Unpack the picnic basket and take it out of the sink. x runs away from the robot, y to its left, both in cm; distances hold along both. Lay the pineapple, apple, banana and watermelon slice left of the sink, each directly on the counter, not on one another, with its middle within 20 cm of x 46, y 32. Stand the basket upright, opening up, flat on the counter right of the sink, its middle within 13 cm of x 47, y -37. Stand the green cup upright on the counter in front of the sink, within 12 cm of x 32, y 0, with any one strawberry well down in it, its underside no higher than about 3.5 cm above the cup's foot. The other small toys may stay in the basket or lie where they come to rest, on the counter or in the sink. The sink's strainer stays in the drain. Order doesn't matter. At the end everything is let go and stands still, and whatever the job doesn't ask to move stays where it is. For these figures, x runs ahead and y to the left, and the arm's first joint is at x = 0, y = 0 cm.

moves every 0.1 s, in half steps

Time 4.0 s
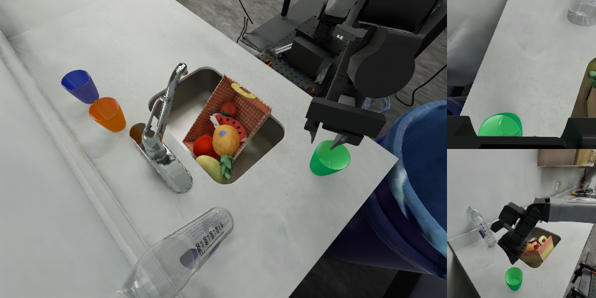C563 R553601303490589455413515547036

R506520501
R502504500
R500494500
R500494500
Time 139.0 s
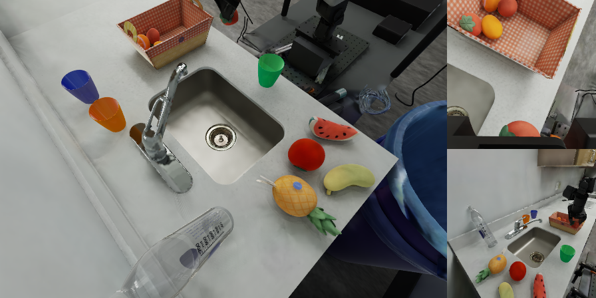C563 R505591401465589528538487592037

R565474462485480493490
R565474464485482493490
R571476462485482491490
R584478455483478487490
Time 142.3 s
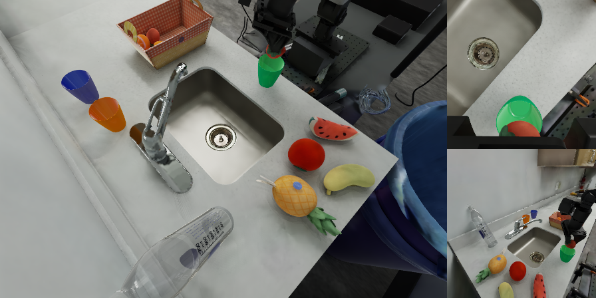C563 R535601378475597503513500599037

R498552502
R500552504
R500538504
R501538506506500496490
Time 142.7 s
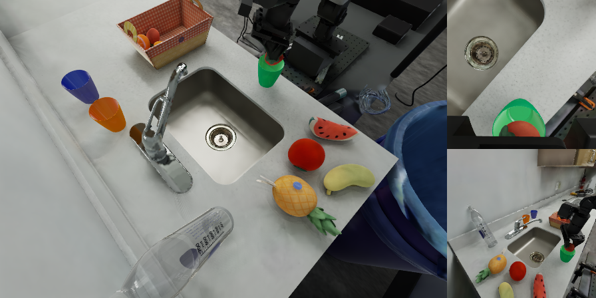C563 R535606378475597503513501599037

R498538502
R500542504506500496490
R500534504506500496490
R500532504506500496490
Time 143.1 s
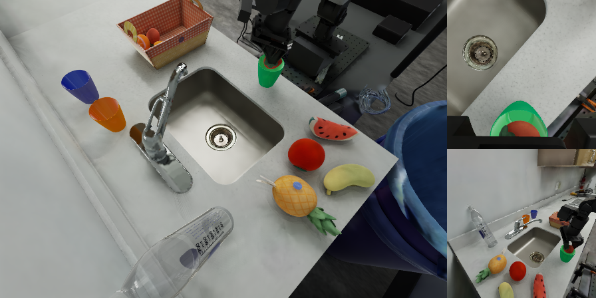C563 R535609378474597503513501599037

R498532504
R500534504506500496490
R501536506506500496490
R500534504506500496490
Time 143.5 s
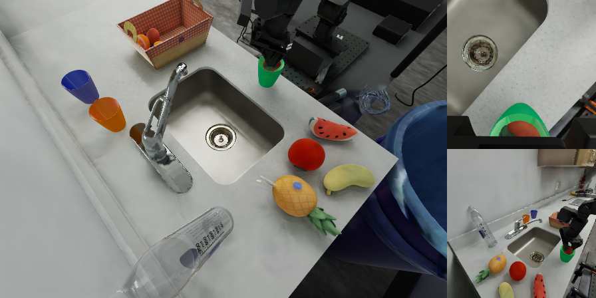C563 R535612378474597502513501599037

R501528506506500496490
R500524504506500496490
R500520504506500496490
R498518504506500496490
R498518504
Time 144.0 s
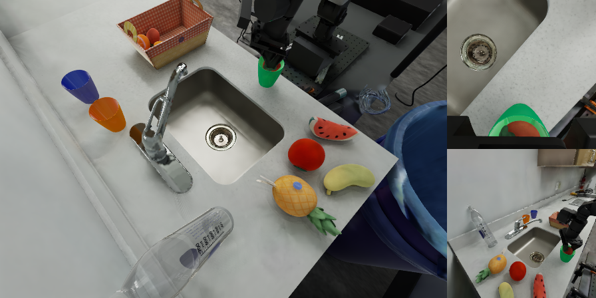C563 R535613378475597503513500599037

R498518504
R498512504504500498514
R498506502502500500513
R498502500500500500512
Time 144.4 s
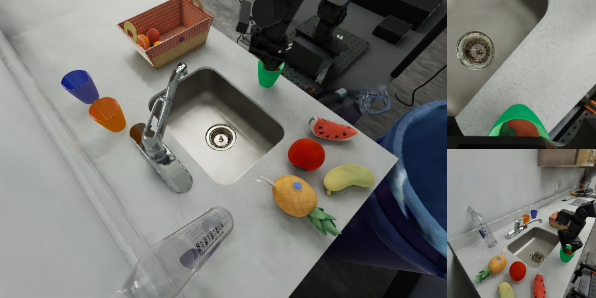C563 R536615378476597504513499599050

hold
hold
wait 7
R502482502496498504500
R502464504493500509500
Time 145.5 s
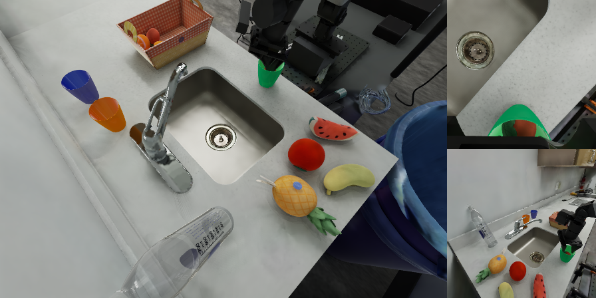C563 R536615378476597504513499599049

R504444504487500513500
R502424504483500517500
R504416506485500517500
R507420507489500513500
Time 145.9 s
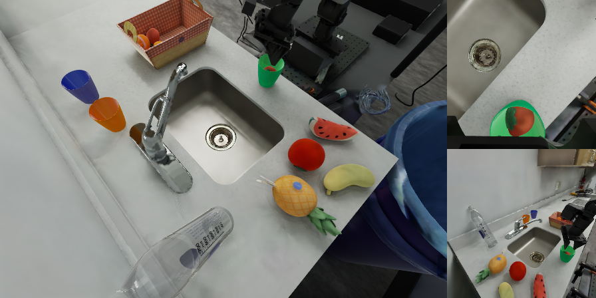C563 R537607379471596499513505599049

R500412502498500502500
R489396493504500498500
R478398480502500498500
R478420480506500496500
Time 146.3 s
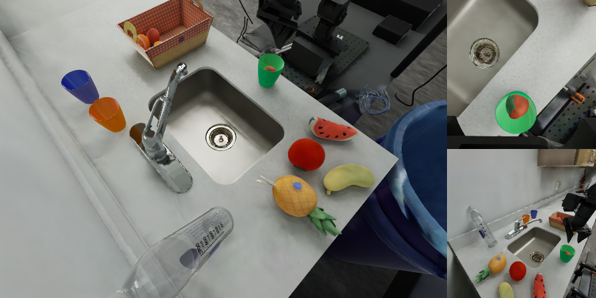C563 R537593380475597504513500599049

R487452489504500496500
R487472489
R494480495
R496480496
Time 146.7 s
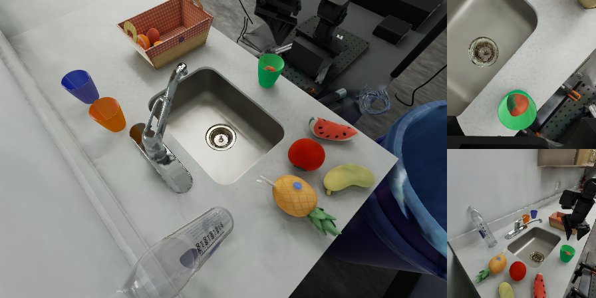C563 R536591379477597505513498599049

R496480496
R496480494
R496484494
R498492498
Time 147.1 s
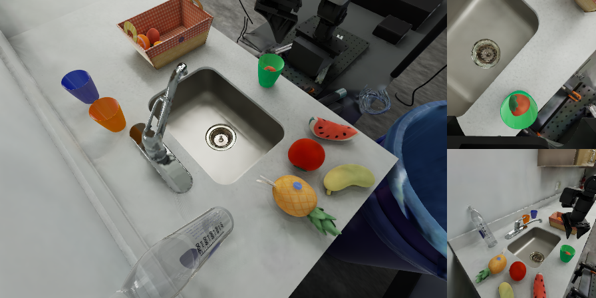C563 R536589378476597504513499599049

hold
hold
hold
hold
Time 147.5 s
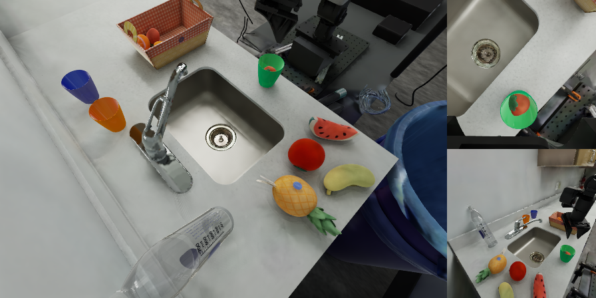C563 R536589378476597504513499599049

hold
hold
hold
hold
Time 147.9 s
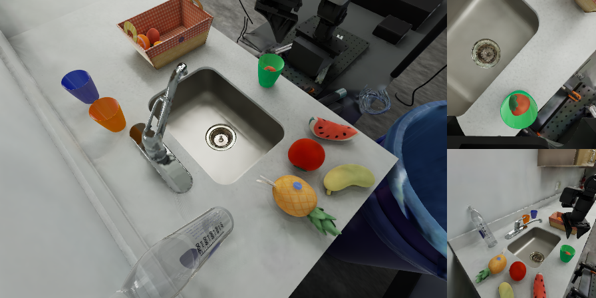C563 R536589378476597504513499599049

hold
hold
hold
hold
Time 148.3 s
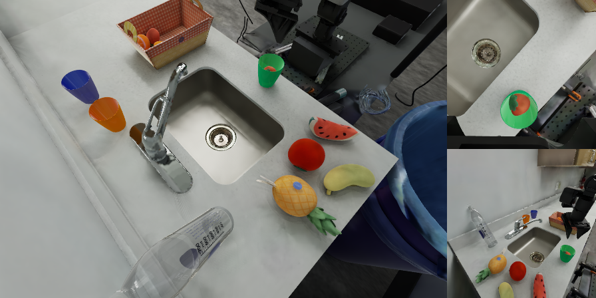C563 R536589378476597504513499599049

done
